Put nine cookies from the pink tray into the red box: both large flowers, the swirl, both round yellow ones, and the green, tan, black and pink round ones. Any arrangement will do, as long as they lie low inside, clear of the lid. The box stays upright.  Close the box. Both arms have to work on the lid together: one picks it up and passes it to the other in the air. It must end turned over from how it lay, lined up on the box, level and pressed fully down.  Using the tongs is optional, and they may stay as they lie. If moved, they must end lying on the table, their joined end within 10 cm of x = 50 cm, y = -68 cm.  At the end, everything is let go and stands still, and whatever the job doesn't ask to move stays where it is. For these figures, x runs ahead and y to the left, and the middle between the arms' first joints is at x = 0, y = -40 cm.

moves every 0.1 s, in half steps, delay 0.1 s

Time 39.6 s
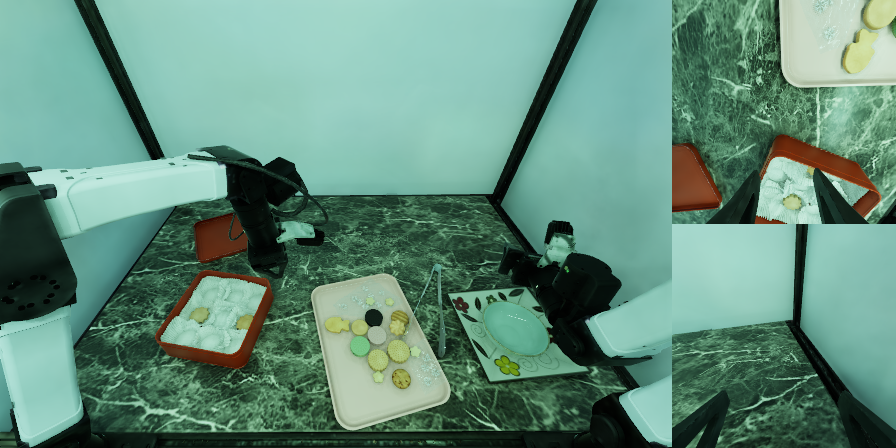C541 R612617368523515596597502477095 L472619352509599508526506404049

L662498466512438485500
L658502452510440482500
L660504447511440479500
L654510434510442478500
L652512426509444476500
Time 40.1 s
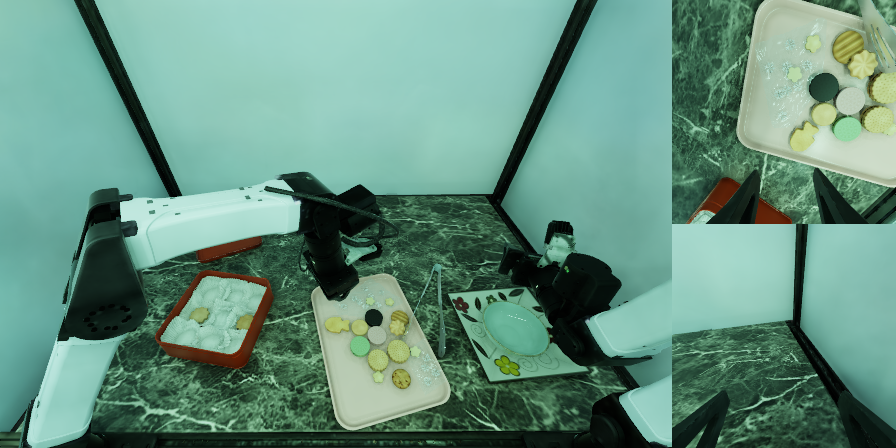C541 R612617368523515596597502477095 L504624339511598513553505415049

L639518420507446477500
L629522419507448477500
L599530435506456482500
L575536450506462487500
L545532482507472493500
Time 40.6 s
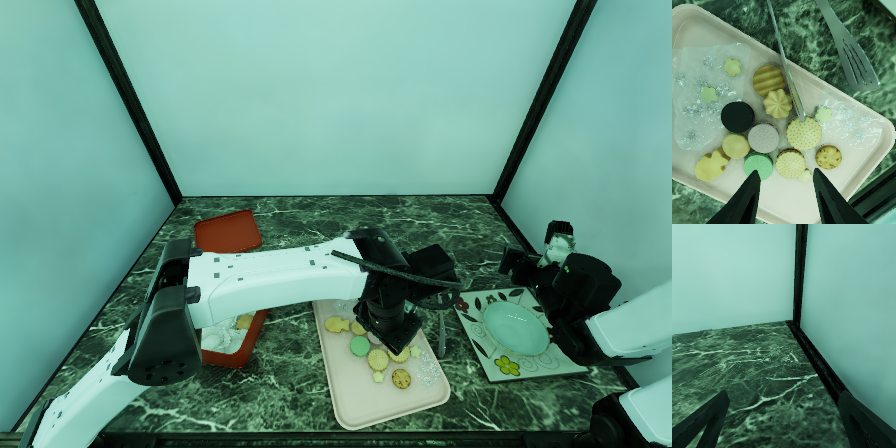C541 R612617368523515596597502477095 L527633319514598516571501430049

L528524504509480495500
L519506519510486494500
L515488521509490492500
L517480520511494491500
L517480520511496491500
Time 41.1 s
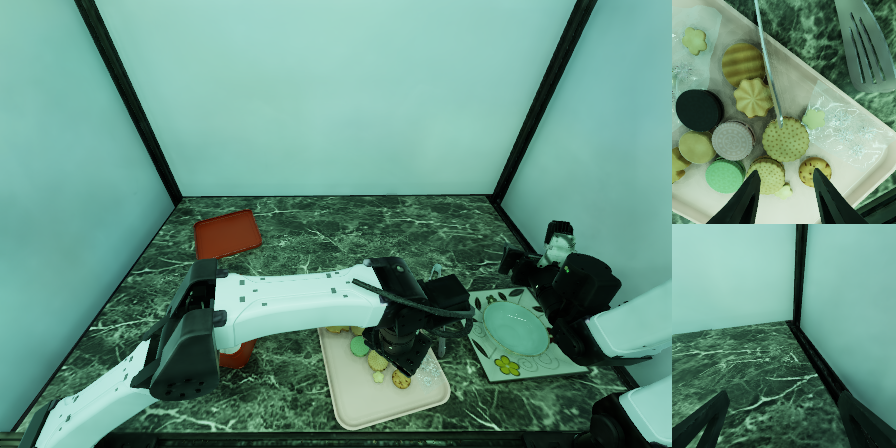C541 R612617368523515596597502477095 L529640316511598516577502436049

L517480520511496491500
L517480520511498491500
L513480518509498492500
L511482514507498493500
L508486509504498495500
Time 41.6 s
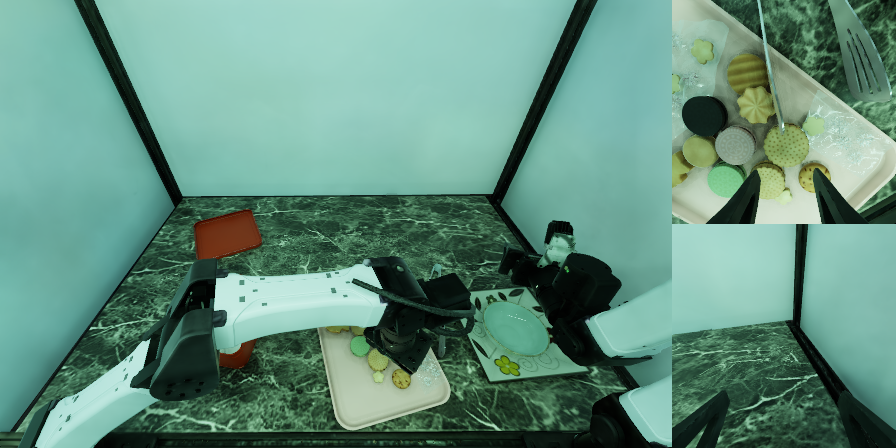C541 R612617368523515596597502477095 L531639317512597519578502437049

L506488506
L502490503
L498496501
L494500499
L494502499
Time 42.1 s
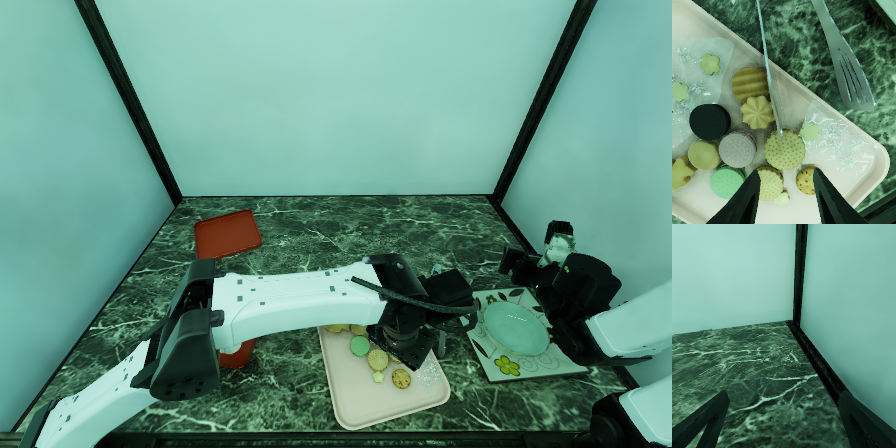C541 R612617368523515596597502477095 L532638318515597521578502438049

L496502500
L496502500
L496502500
L496502498
L496500498
L498502497
L497502495
L500514500
L503524501
L504532502
L505538504497502499500
L506538506
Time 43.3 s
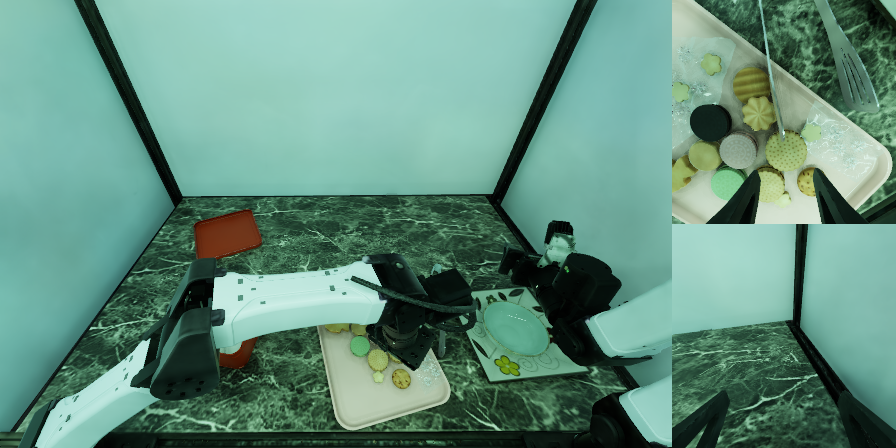C541 R612617368523515596597502477095 L532638319515597521578502438049

L507538503
L509532504
L509536499
L506538499
L506536499
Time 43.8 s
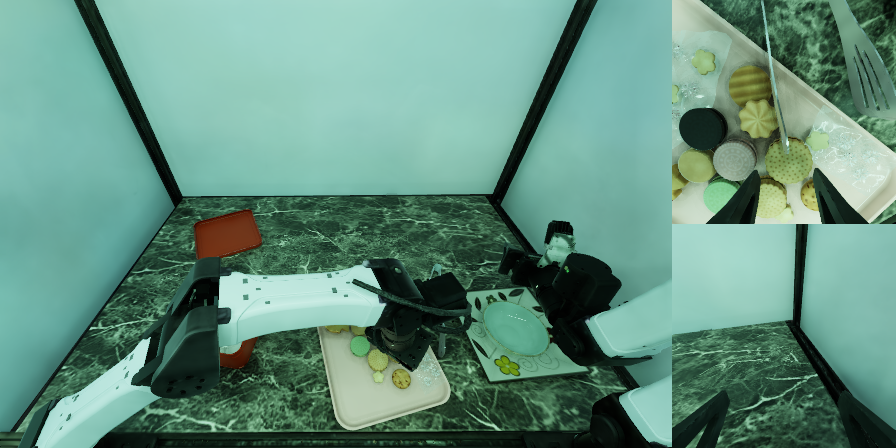C541 R612617368523515596597502477095 L532642319515597521579501439049

L508526498
L509522499
L506520499
L505520497
L503520498
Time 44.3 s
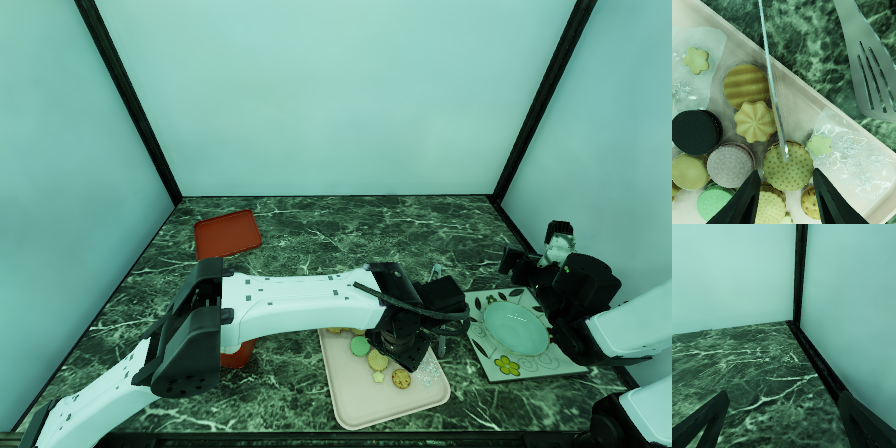C541 R612617368523515596597502477095 L532643319515597521579501438049

L503520498
L502520496
L501518497
L499516498
L499510498
hold
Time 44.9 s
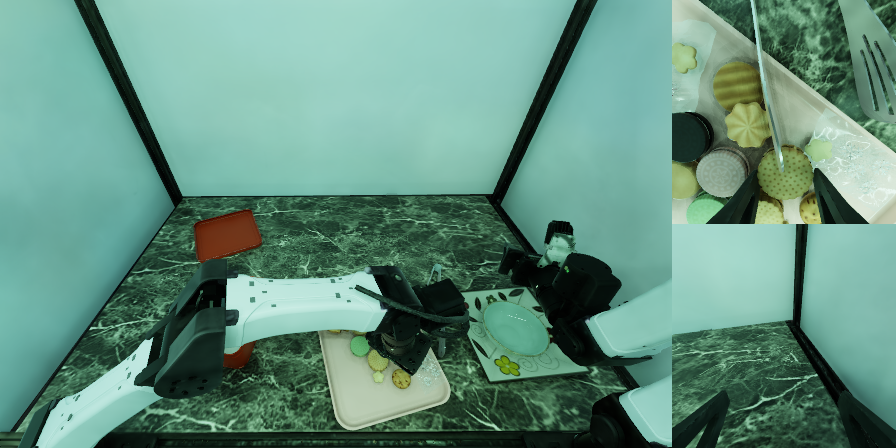C541 R612617368523515596597502477095 L533646319515597520578500438049

hold
hold
hold
L500498500500498500484
L500498500500498500484
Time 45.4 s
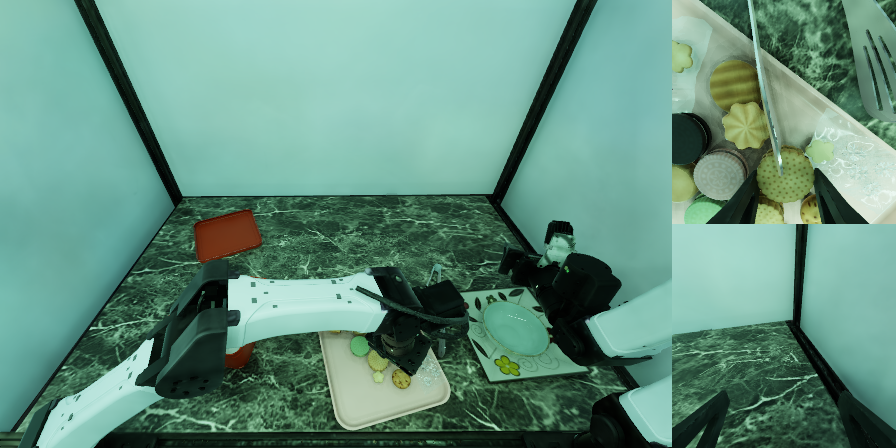C541 R612617368523515596597502477095 L533646319515597520578501437046

L500498500500498500489
L500498500500498500490
L500498500500498500490
L500498500500498500490
L504470502501498494490
L509444504503500489490
L515402505506500480490
L518360506508500471490
L505332520511498468490
L493316535511498468490
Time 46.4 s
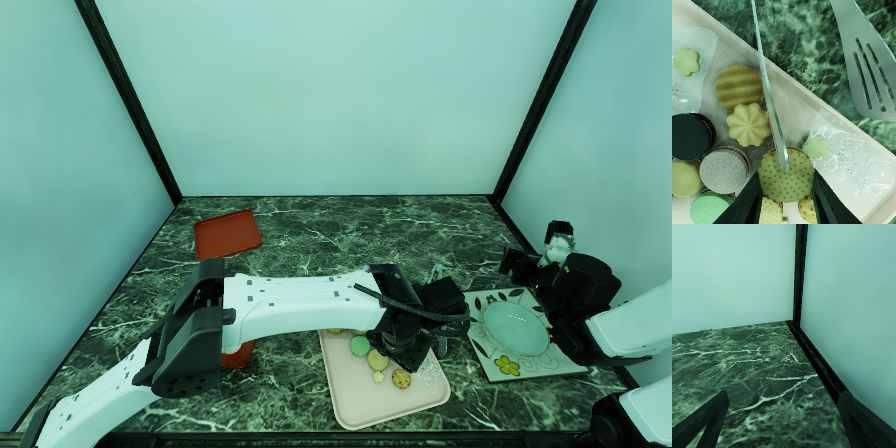C541 R612617368523515596597502477095 L533642319518596520578499437043

L450340568509498476490
L413376595509498488490
L373418611506500499490
L362434612507502503490
L356444598507506503490
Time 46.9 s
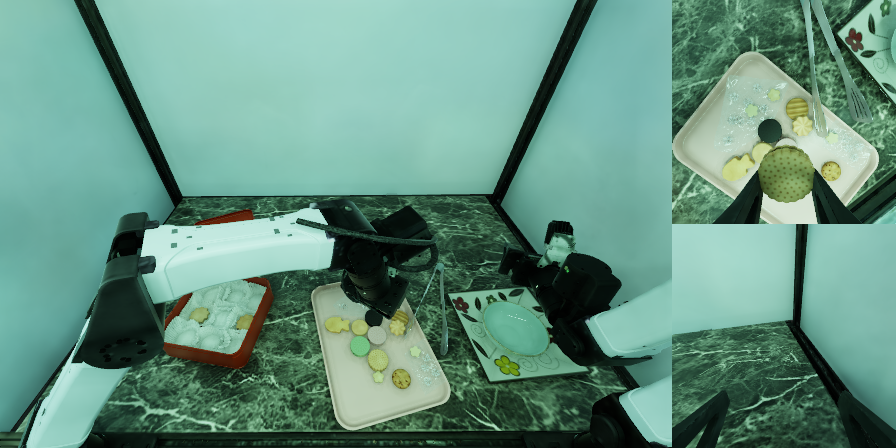C541 R612617368523515596597502477095 L520621335524594525581494442043

L358446587507508500490
L352456569506510501490
L350462561506512501490
L344470548506512501490
L342478536506512501490
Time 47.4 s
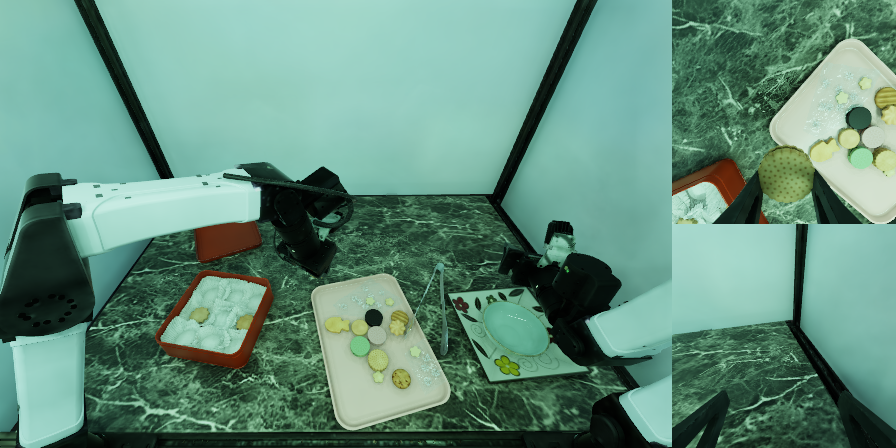C541 R612617368523515596597502477095 L488619352516596524583500445043

L341486520504512500490
L341492508504512500490
L356500494503512498490
L368504487503512498490
L400508482505514497490
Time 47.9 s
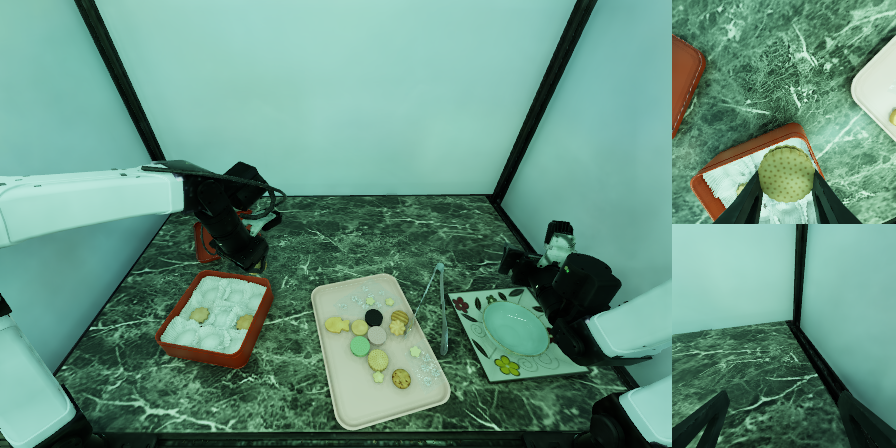C541 R612617368523515596597502477095 L453621354510597520584502446043

L422508480506514494490
L458508486507514493490
L481506493507512493490
L500498500509510492490
L507492503509508492490
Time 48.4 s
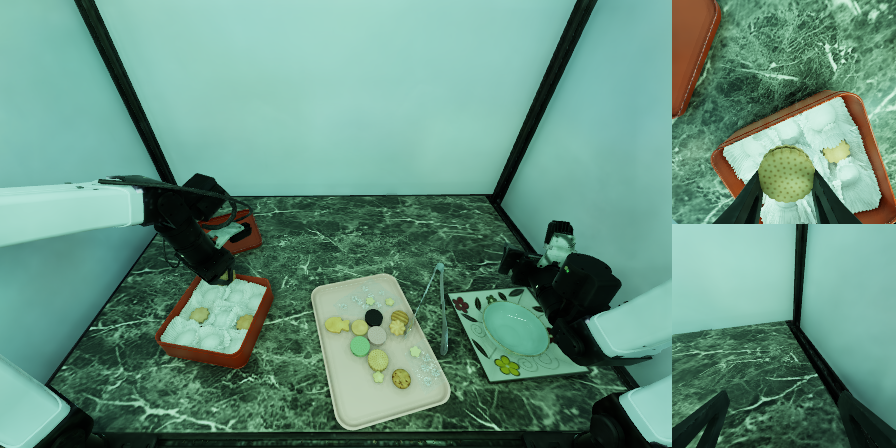C541 R612617368523515596597502477095 L438626351510598518583502444043

L508488505507506493490
L507484503507506493490
L508484502507504493490
L506486501506504494490
L504490500
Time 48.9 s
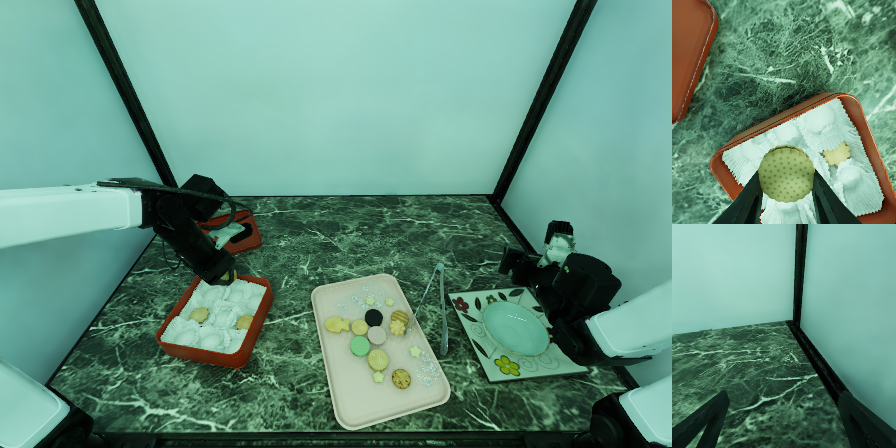C541 R612617368523515596597502477095 L439625351512597520582502442043

hold
hold
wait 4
L498516501
L498530501
L498552501
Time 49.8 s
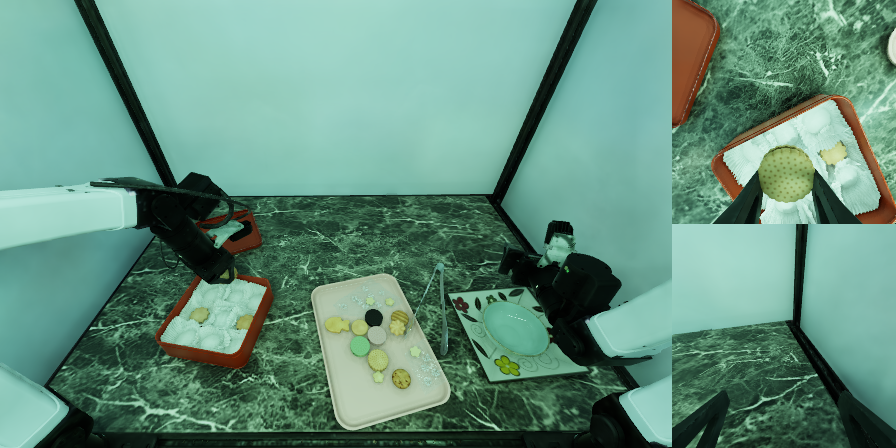C541 R612617368523515596597502477095 L439625351514597521581501441043

L499566503
L502572508499498498490
L505572511
L504558514
L507544515
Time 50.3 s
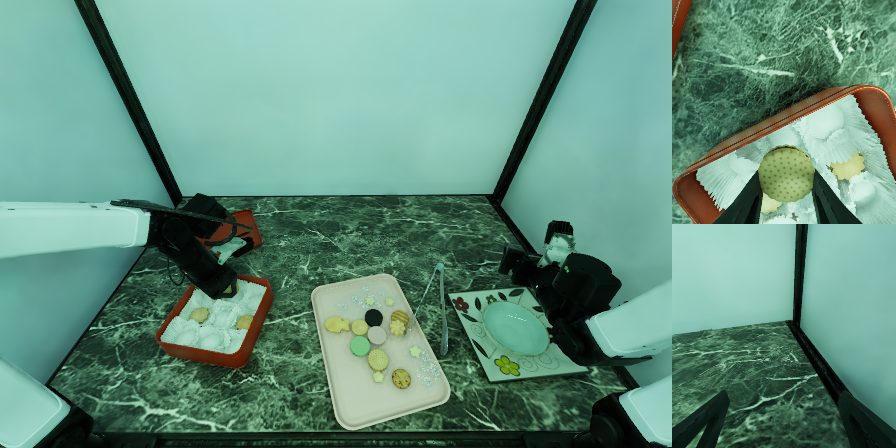C541 R612617368523515596597502477095 L438636349513597519581500442043

L506526513
L505516511
L504512507
L502512503
L500514500
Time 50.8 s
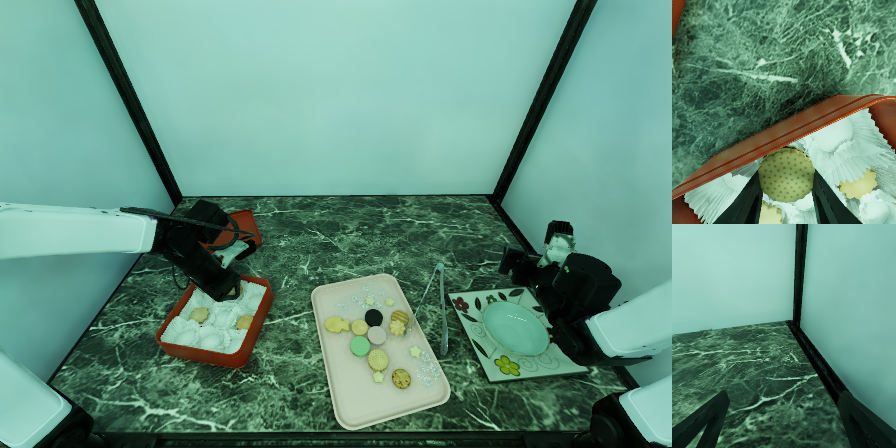C541 R612617368523515596597502477095 L439639351515597521581501442043

L499512498
L499506498
hold
hold
hold
L500500500500500500514
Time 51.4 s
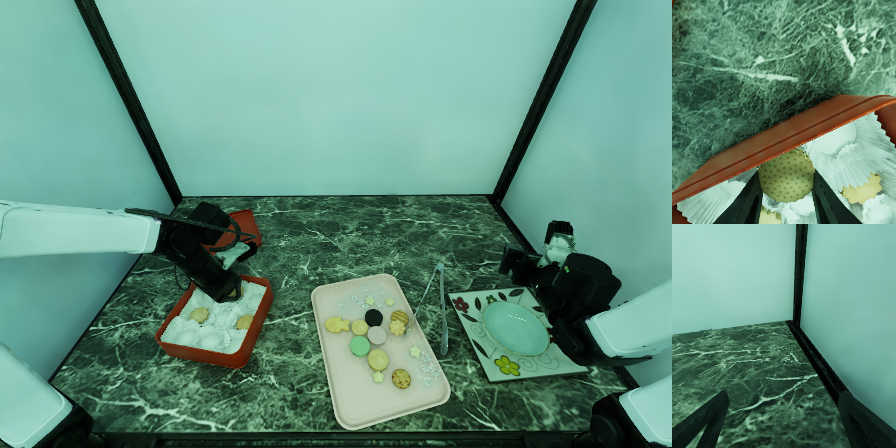C541 R612617368523515596597502477095 L439641351514597520581500442043

L500500500500500500508
L500500500500500500506
hold
hold
hold
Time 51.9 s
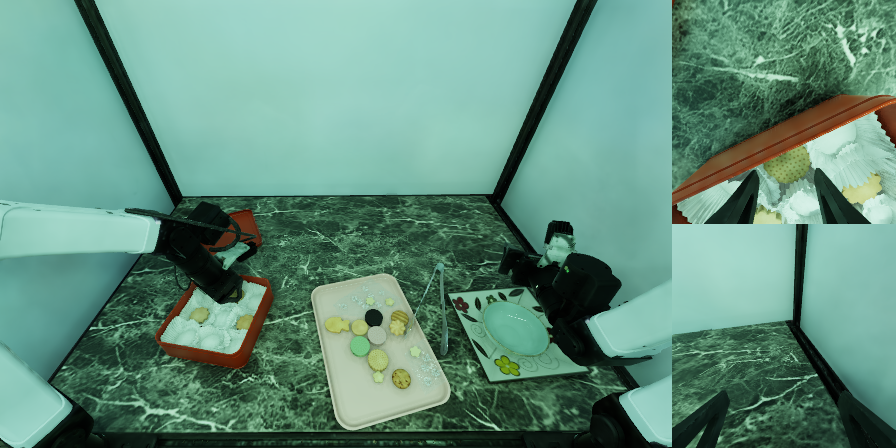C541 R612617368523515596597502477095 L439641351514597520581500442051

hold
L501488502
L501476502
L503446505
L502416508
L533386512503518501500
L559370508504536502500
L606384496503568505500
L643410481499596510500
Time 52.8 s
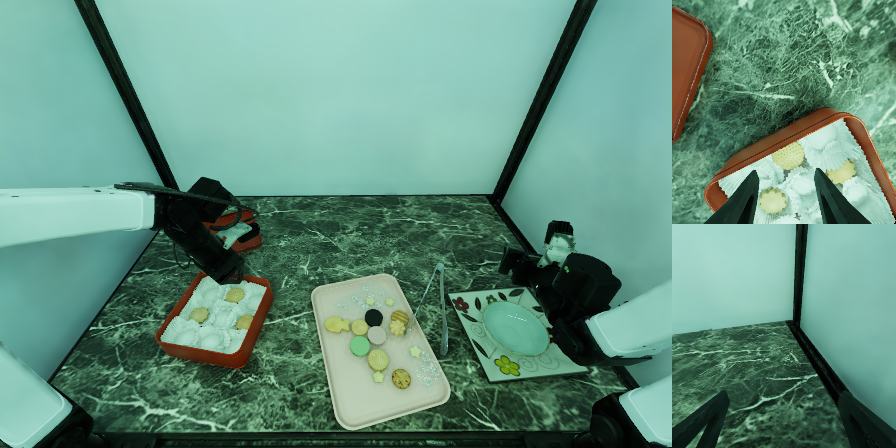C541 R612617368523515596597502477095 L444626356516596522577502437051

L667454459496612517500
L669482443494620520500
L663494426497620518500
L662494420501622513500
L656500407502620511500
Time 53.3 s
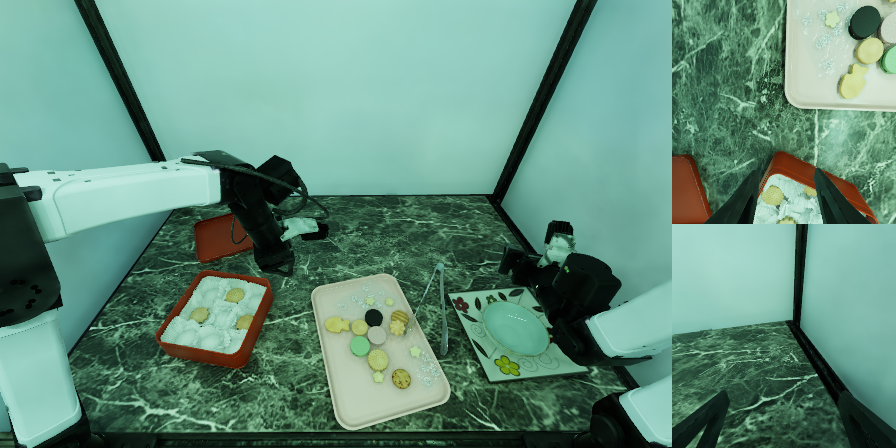C541 R612617368523515596597502477095 L477618352521597511522506403051

L652508395504620510500
L640520379501618509500
L629526370501616509500
L611536364498610508500
L597544363498604508500
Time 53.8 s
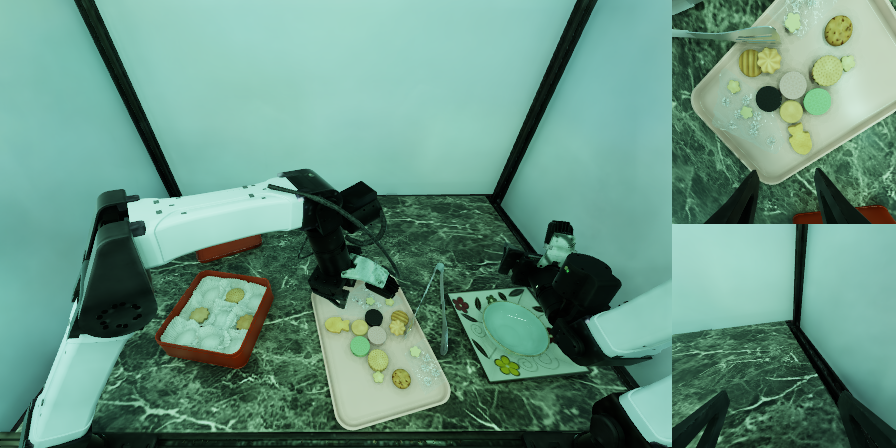C541 R612617368523515596597502477095 L509623335521598498453508412051

L563554381495586510500
L538560402494570513500
L510552435492544514500
L495540461492526514500
L492516479494514509500
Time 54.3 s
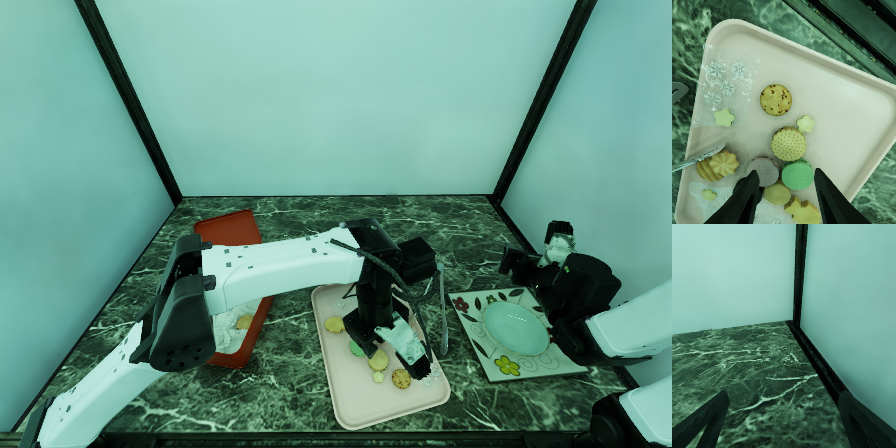C541 R612617368523515596597502477095 L521636317512599488419503441051

L493498485496508505500
L496488486497506502500
L496486486497506502500
L496486486497506502500
L496488486497506502500
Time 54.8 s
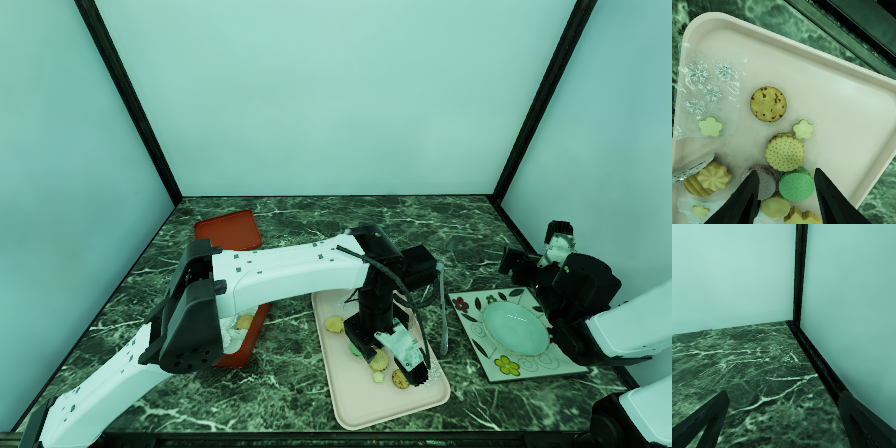C541 R612617368523515596597502477095 L521639317510599487418501443051

L494492487
L492498491
L494500494
hold
hold
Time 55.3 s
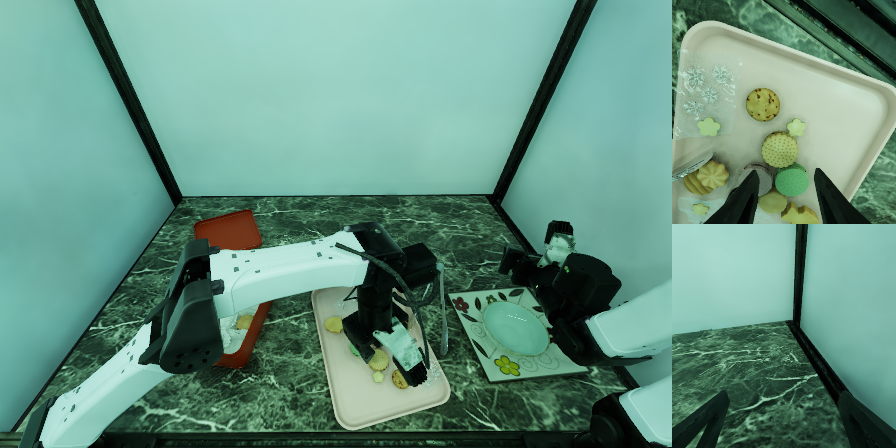C541 R612617368523515596597502477095 L520637316508599485417499445051

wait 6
L506516501502500499500
L509526504504500500500
L509536504
L508542502
L504540502
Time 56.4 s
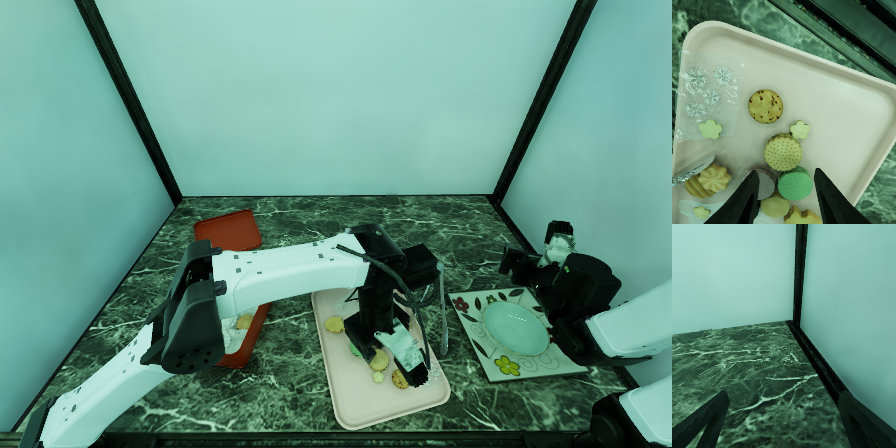C541 R612617368523515596597502477095 L521639316509599486416500445051

L501536502
L501530502
L498530501
L498530501
L497528502
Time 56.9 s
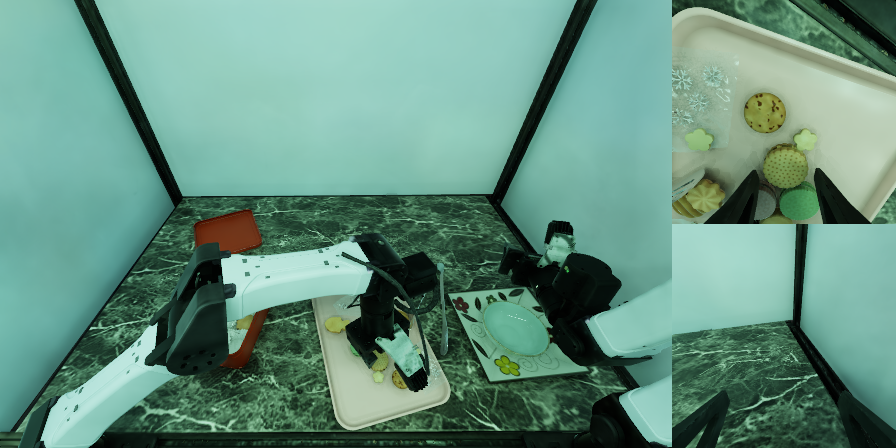C541 R612617368523515596597502477095 L522643316509599485416499445051

L499520503
L499514503
L498512501
L496512500
L496512500
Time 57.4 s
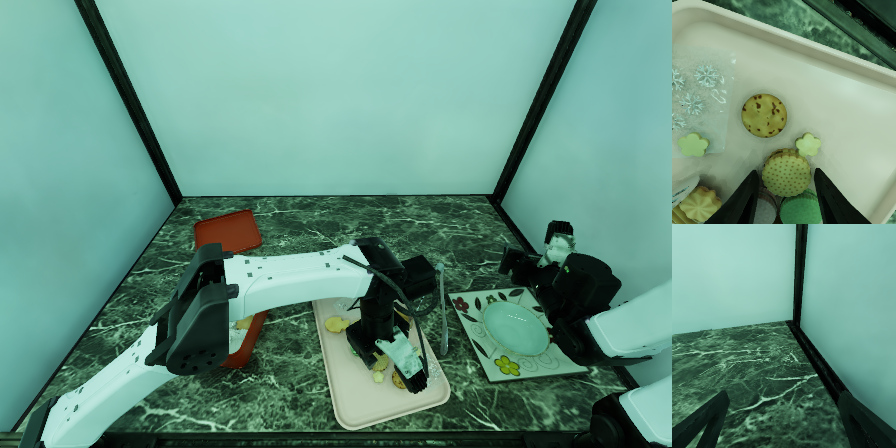C541 R612617368523515596597502477095 L522645316509599485416500445051

L496510500
L498504504
L498504504
hold
hold
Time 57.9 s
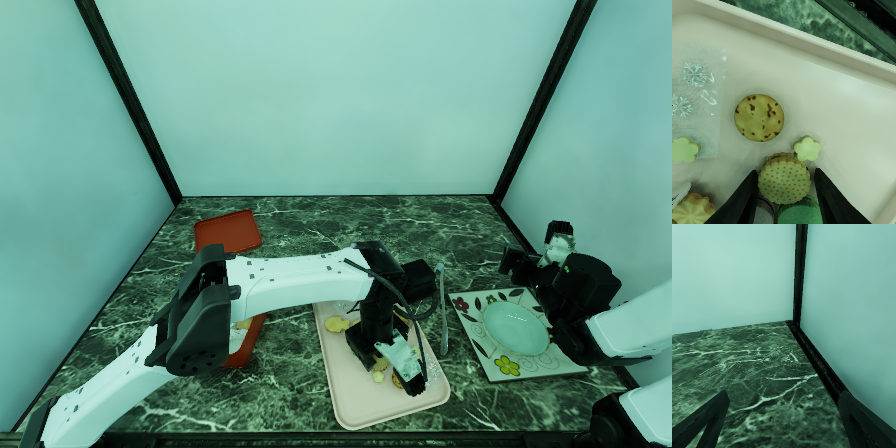C541 R612617368523515596597502477095 L522646316508599486416499446051

hold
hold
L500498500501498502477
L498498501501498502477
L498498501501498502485
L499498498500500500490
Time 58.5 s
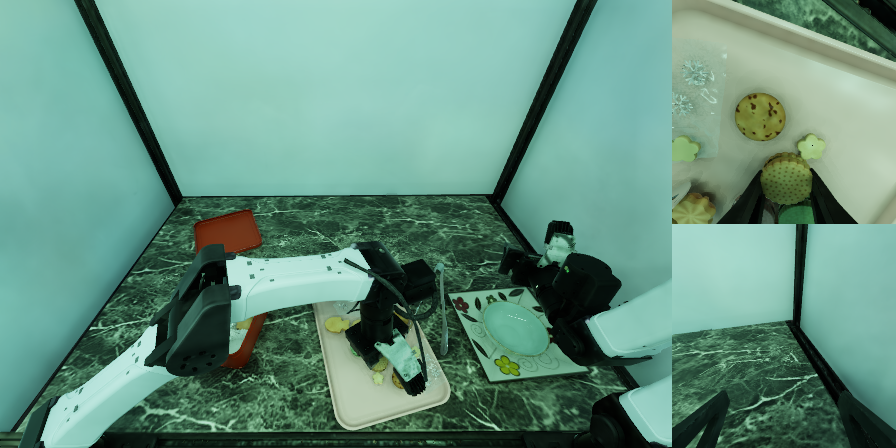C541 R612617368523515596597502477095 L522647316508599487416500445039

L499498498500500500490
L499498498500500500490
L503472501502500496490
L509448504505500490490
L513408506507500481490
L520368509511500472490
L510340517512498467490
L499328524512496467490
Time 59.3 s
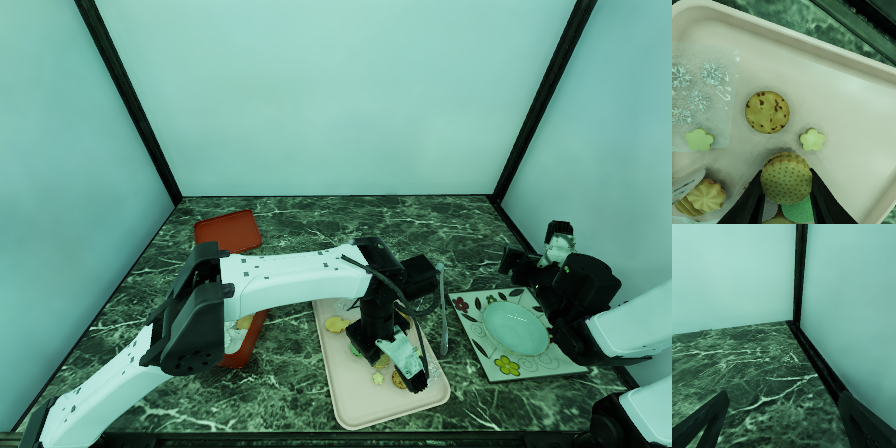C541 R612617368523515596597502477095 L523641317512599490417504445039

L459354551509490476490
L421386574506486487490
L379426597501480497490
L356442609499476503490
L346450594498478504490
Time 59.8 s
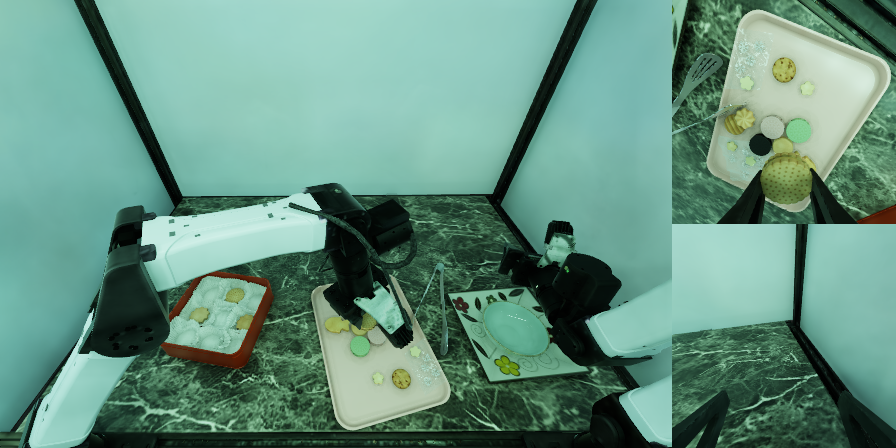C541 R612617368523515596597502477095 L512622327520598495423512438039

L346452578498480504490
L341460558496482505490
L337466548494482506490
L331474533490482506490
L329480520490482506490
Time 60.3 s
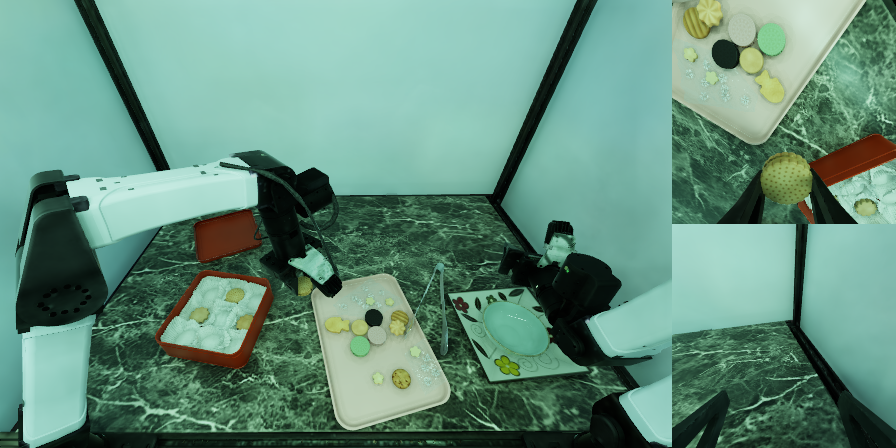C541 R612617368523515596597502477095 L481619342514599493436504423039

L327486501487480506490
L328488483484480505490
L334492466483480503490
L339496451482478502490
L355500436481480500490
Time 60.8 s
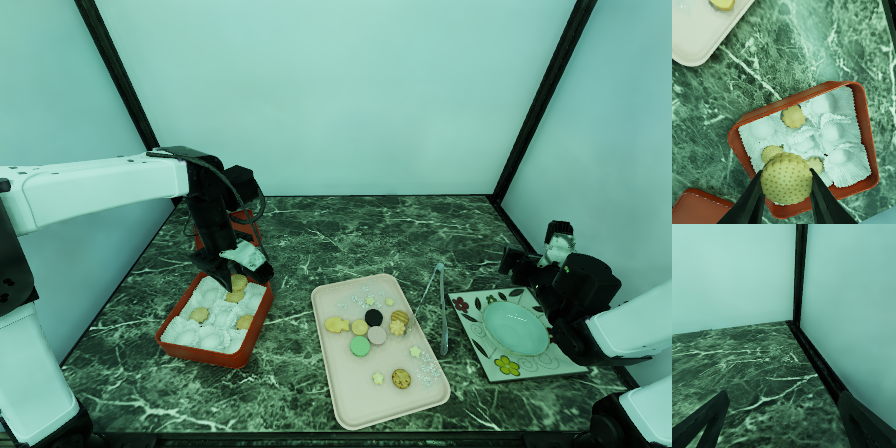C541 R612617368523515596597502477095 L446620342508599485453491412039

L373502430483482499490
L403502433485486495490
L424504437485490495490
L452504452490494495490
L474504465494500494490
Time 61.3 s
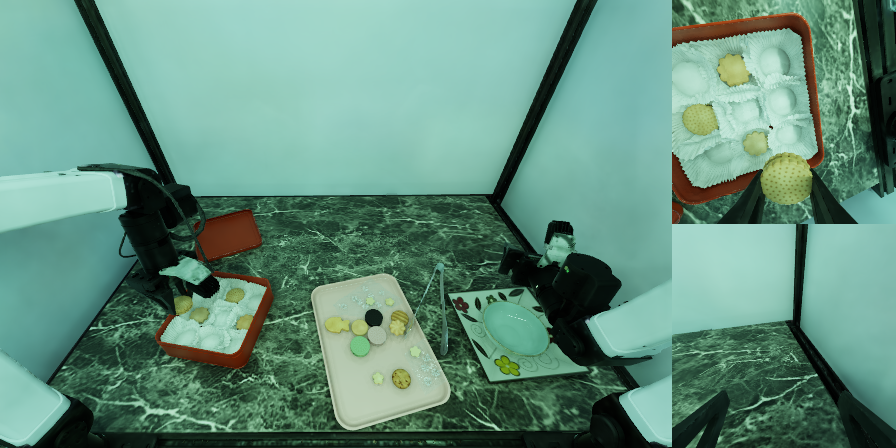C541 R612617368523515596597502477095 L423623330509597476468480407039

L489500478496502493490
L495494489500504493490
L498490497503502493490
L501490497503502493490
L501490497503502493490
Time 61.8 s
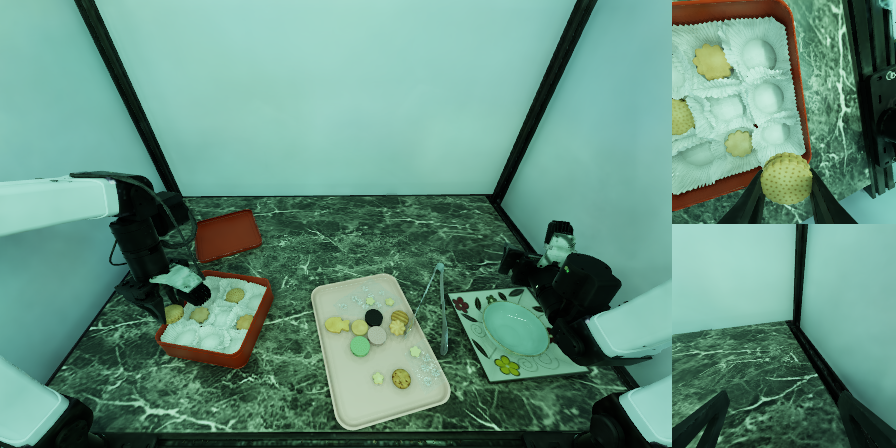C541 R612617368523515596597502477095 L421624327509596473468477408039

L501490497503502493490
L501492497501502494490
L502494496
L504498495
L504500495
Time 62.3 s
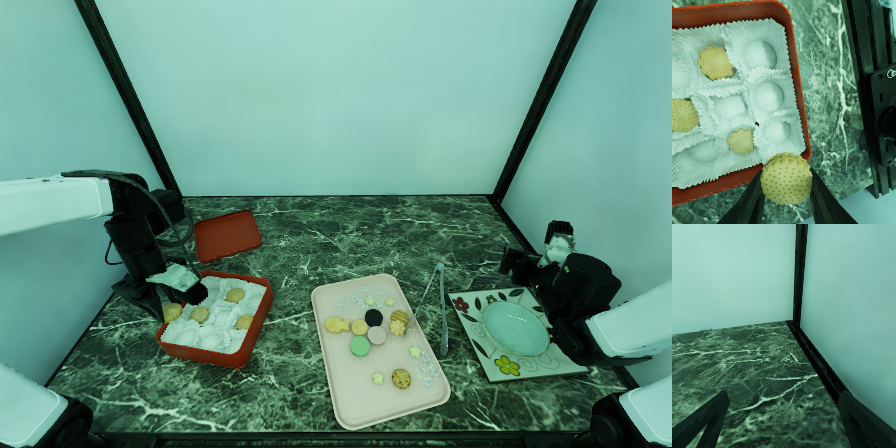C541 R612617368523515596597502477095 L420623327510596475467480408039

L502500496
hold
hold
hold
hold
hold
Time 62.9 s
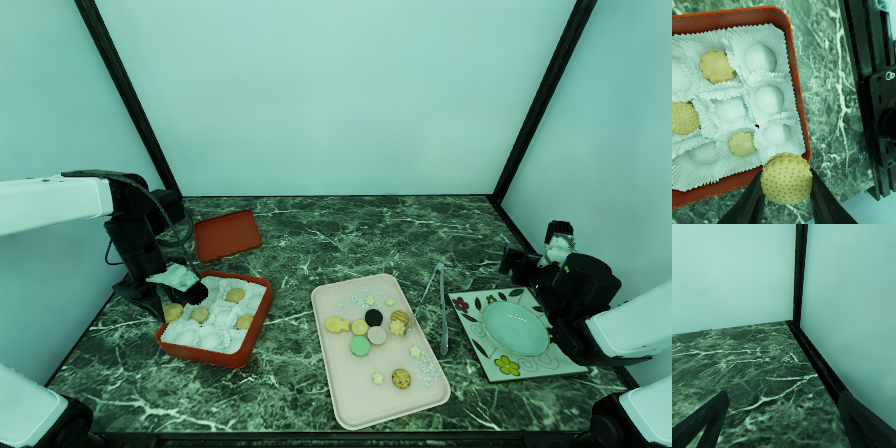C541 R612617368523515596597502477095 L421623327511596475467480408039

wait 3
L500514500
L498530501
L498552501
L498568508
L499574514507500500490
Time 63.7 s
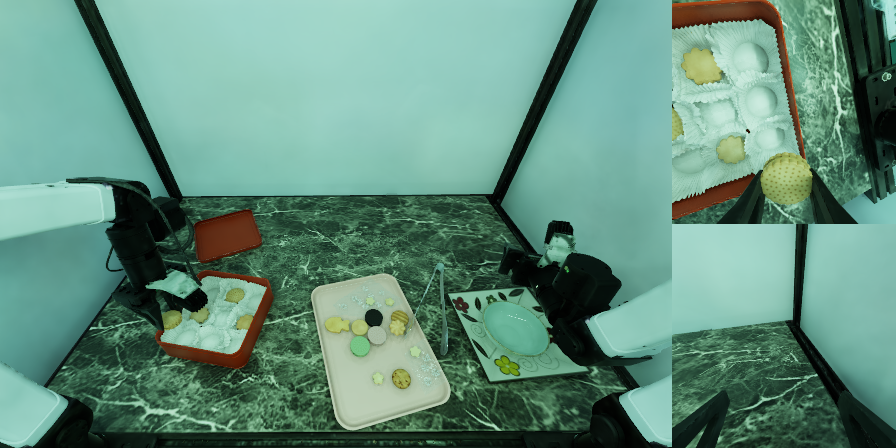C541 R612617368523515596597502477095 L420626324511595472467477409039

L501576521507500500490
L501562525510500501490
L501552528510500501490
L501544525510500501490
L501542525510500501490
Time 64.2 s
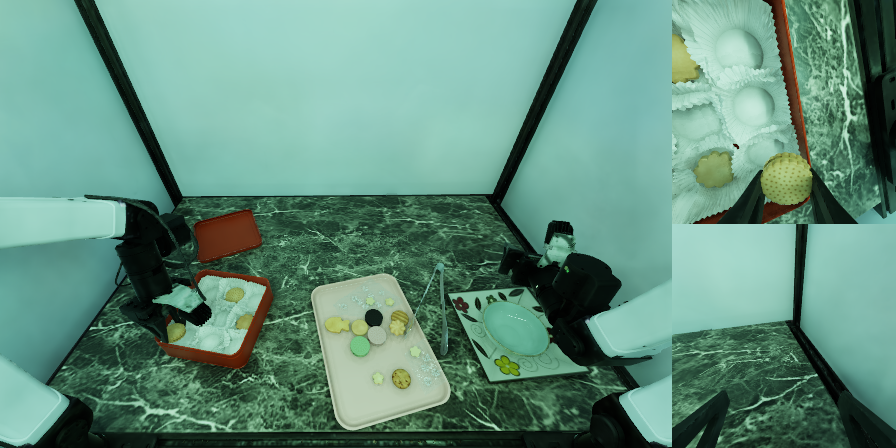C541 R612617368523515596597502477095 L420634323511595470467475409039

L501542525512500500490
L501542528512500500490
L502542527510500501490
L502540529512502500490
L501542528512502500490
L501542525510502501490
L501542525510502501490
L502542527510502501490
L501542525510502501490
L501542525510502501490
L501542525510502501490
L500500500500500500490
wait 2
L500504504
L500504504
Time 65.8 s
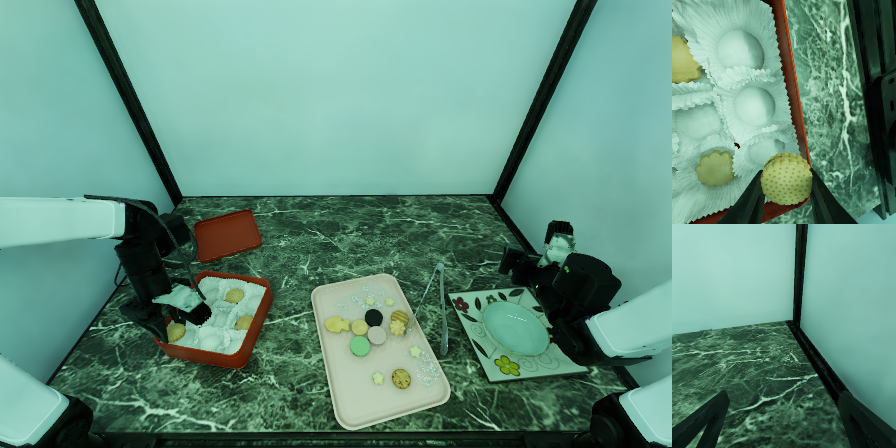C541 R612617368523515596597502477095 L420634322511595469467474409039

L500504504
L500504504
L500502504
L500502504
L500502504
L502498515506500499490
L505494527511500498490
L506494536515500498490
L508496547520500497490
L506506544516500500490
L503512531510502501490
L498516520504502502490
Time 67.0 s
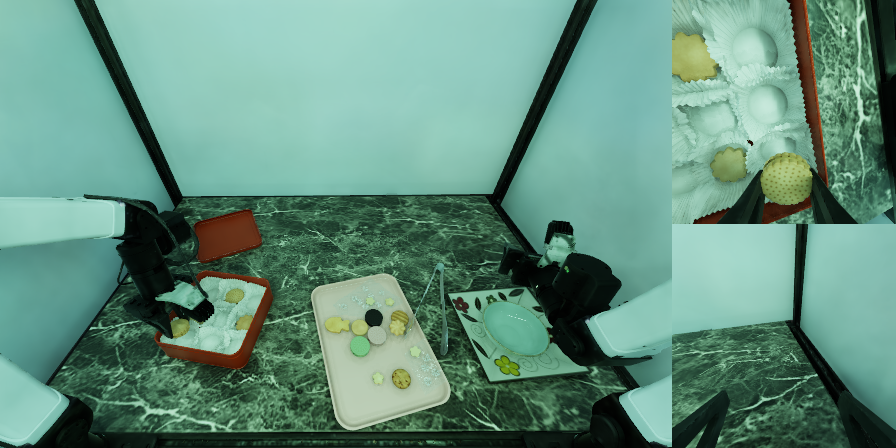C541 R612617368523515596597502477095 L421635326512596474467480408039

L497512514
L497512507
L496512500
L494516494
L493518493
